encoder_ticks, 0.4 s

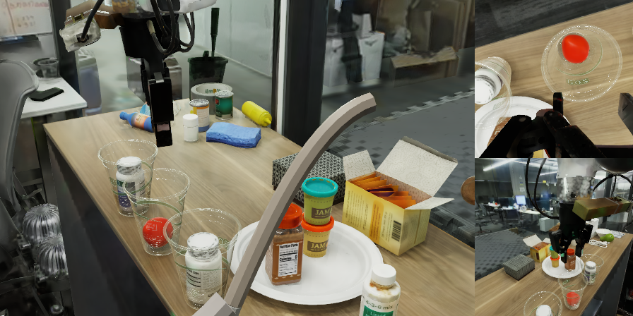R joints -6 -4 26 -138 0 134 36, 458 168 188, 4 -2 -100, 28 96 -1, 48. Camera 204 -490 472, 45 79 -42, 87 -50 0
1985,1998,2346,481,2044,3577,2456,48

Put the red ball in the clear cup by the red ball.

1984,2002,2347,486,2066,3561,2428,48
